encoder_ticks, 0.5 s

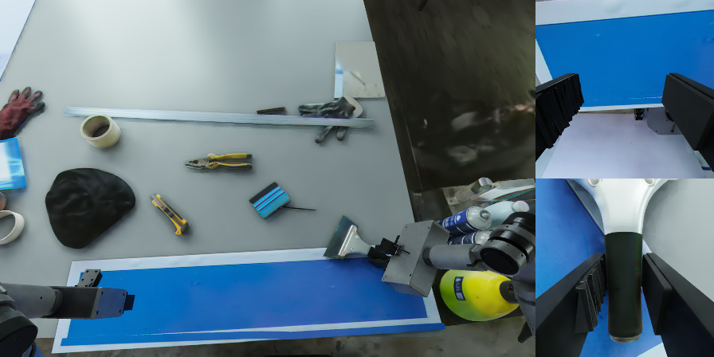R joints 152 -79 -97 -77 34 105 -22, 437 -156 33, 14 22 -97, 85 -53 0, 29. L joints 39 83 -98 -112 -24 148 -31, 339 443 121, -1 0 -100, -2 -100 0, 72. Camera 346 119 727, 40 0 -92, 0 -100 0
3773,1147,944,1173,2432,3247,1803,29,2486,2989,930,771,1775,3736,1697,72

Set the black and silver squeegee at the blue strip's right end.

3789,1149,951,1158,2435,3281,1813,0,2486,2989,930,771,1775,3736,1697,72
